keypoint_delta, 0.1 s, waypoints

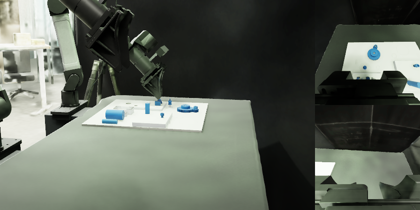R -80 96 809, 74 66 -12, -15 -1 -99, 73. L 3 280 1381, 69 71 -12, -19 2 -98, 29. Camera 333, 0 22 97, 100 0 0

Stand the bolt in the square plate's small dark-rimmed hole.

R500500500500501500499501500 L497471492509492499510489508
